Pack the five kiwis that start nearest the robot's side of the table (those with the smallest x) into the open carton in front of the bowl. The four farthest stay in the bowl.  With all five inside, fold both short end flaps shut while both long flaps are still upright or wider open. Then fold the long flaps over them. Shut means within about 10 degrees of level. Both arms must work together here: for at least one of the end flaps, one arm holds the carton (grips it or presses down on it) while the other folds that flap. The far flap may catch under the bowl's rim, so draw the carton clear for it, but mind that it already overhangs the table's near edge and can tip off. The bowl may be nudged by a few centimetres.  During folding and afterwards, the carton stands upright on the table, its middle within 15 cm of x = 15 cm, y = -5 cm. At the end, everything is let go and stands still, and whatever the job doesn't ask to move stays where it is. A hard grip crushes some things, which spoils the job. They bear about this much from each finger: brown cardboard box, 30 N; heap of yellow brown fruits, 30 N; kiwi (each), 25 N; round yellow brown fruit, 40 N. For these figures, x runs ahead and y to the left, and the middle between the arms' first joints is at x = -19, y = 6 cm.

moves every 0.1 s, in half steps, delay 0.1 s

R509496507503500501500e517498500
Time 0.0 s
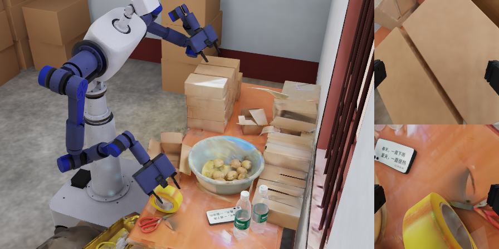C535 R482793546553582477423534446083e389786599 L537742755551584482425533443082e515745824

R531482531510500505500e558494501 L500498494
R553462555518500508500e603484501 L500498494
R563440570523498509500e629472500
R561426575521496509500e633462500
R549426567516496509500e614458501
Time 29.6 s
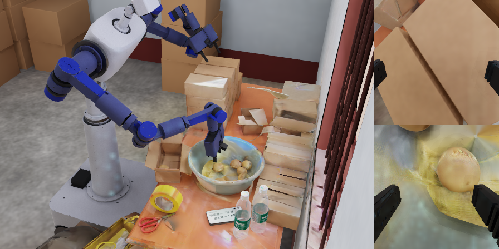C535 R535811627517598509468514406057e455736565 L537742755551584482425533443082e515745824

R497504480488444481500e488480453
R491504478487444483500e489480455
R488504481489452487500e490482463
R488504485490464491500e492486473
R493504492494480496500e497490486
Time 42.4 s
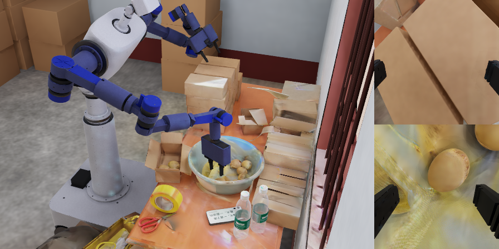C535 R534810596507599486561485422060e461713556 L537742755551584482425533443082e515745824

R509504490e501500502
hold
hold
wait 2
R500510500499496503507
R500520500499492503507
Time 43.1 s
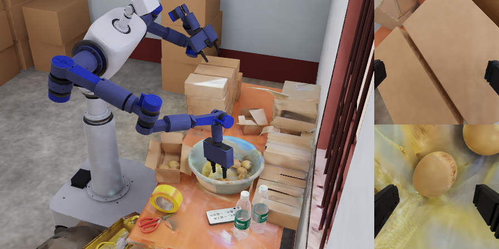C535 R535811595508599486564484424064e462713557 L537742755551584482425533443082e515745824

R500524500498490501509
R502526499498490501506
R502526499501494502500
R501522497
R501522497
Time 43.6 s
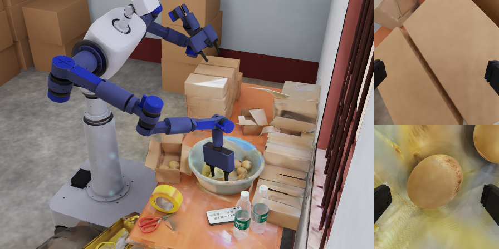C535 R536818594507599486569485429072e462716560 L537742755551584482425533443082e515745824

R501524497
R501524497
R501520497
R502514499
R500506500500500500495
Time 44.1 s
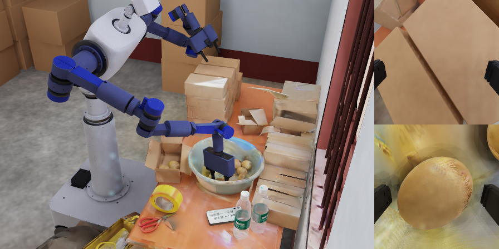C535 R536823594507599486569485429072e462719561 L537742755551584482425533443082e515745824

R500500500500500500495
R500500500500500500491
R500500500500500500491
R500500500500500500491
R500500500500500500491
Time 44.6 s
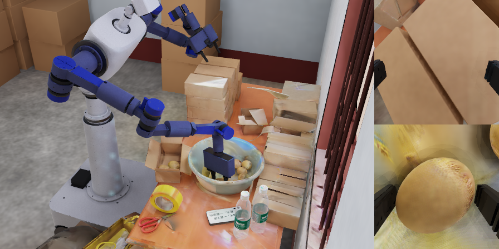C535 R536823594507599486569485429059e462719562 L537742755551584482425533443082e515745824

R500500500500500500491
R500500500500500500491
R500500500500500500491
R500500500500500500491
R500500500500500500495
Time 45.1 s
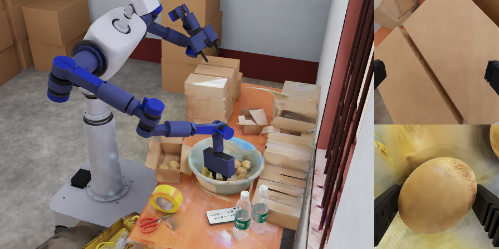C535 R536823594507599486569485429053e462719561 L537742755551584482425533443082e515745824

R500500500500500500495
R500488500500500500495
R498476501500500500505
R500484500
R500484500
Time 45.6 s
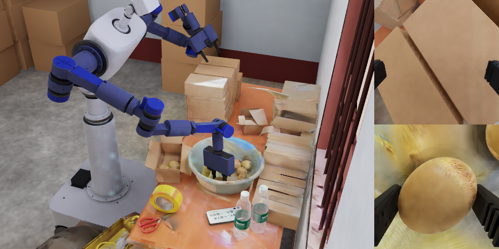C535 R536821594507599486569485429053e462718561 L537742755551584482425533443082e515745824

R499476503
R501484502
R500484500
R498476501
R500484500
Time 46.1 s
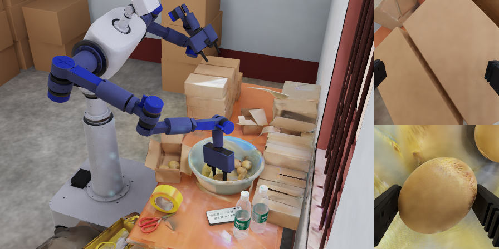C535 R535815594507599486569485429053e462715559 L537742755551584482425533443082e515745824

hold
hold
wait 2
R493494509500502500500e500500500
R474480532501510504500e499500498
R449462556505518509500e499502496
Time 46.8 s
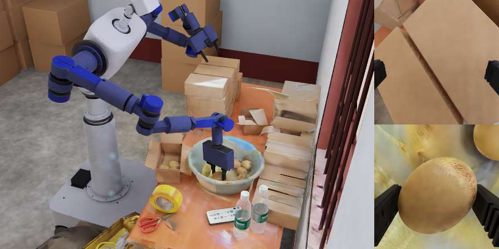C535 R533813597505599486566486426053e462714558 L537742755551584482425533443082e515745824

R429442566506524510500e495502491
R419426568504526509500e494502490
R416416560499526509500e495502491
R422414543497526508500e495502493
R432422528495522504500e495502491
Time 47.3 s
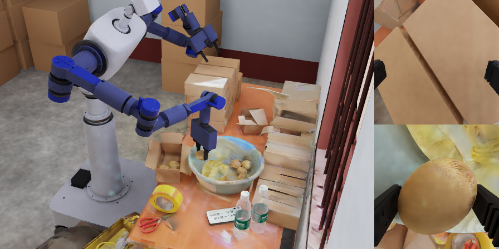C535 R514795613495599488548492412053e461714556 L537742755551584482425533443082e515745824

R447438514496518500500e495500491
R470462505497510499500e498500494
R490486502e499500498
hold
hold
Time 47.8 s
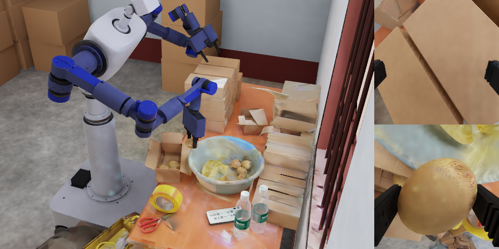C535 R504784616493599486538490408053e460716555 L537742755551584482425533443082e515745824

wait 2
R494506502498502501500e499506503
R481518512497508499500e497520508
R464532522497514499500e494538511
R450544532496518500500e490554519
R438552541495524498500e484568525
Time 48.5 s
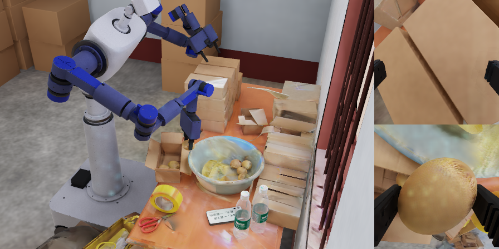C535 R498790620492598484527487405053e458723557 L537742755551584482425533443082e515745824

R432552547496526495500e478572528
R427548549498528494500e475574529
R429540551500528494500e473572530
R434534547500526494500e471566530
R443526541500524496500e474554527
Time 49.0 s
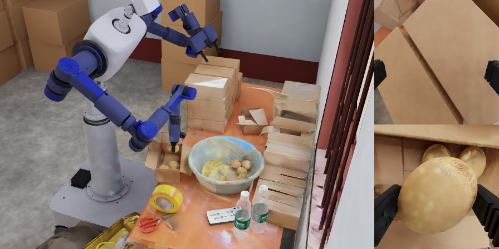C535 R480802632494598483499483401053e453740564 L537742755551584482425533443082e515745824

R458518531500518496500e480540521
R475510518501510497500e485524512
R492502507e495508504
hold
hold
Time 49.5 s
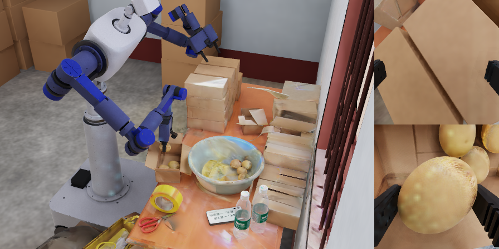C535 R473804637494599485490484402053e449747567 L537742755551584482425533443082e515745824

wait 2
R499512498
R499524498
R502516499
R499516498
R499524498
R500516500
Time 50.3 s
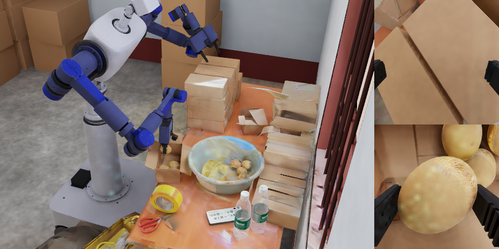C535 R474809637495599485490485402053e448748567 L537742755551584482425533443082e515745824

R500516500
R500524500
R500516500
R500518500
R500526500
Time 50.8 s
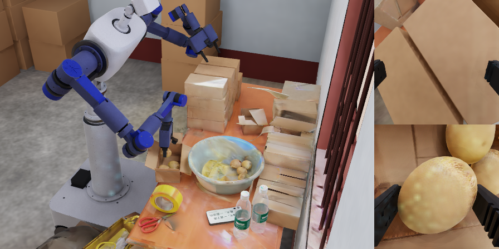C535 R474813637495599485490485402053e446750567 L537742755551584482425533443082e515745824

R500516500
R500516500
R500524500
R499516498
R496516495
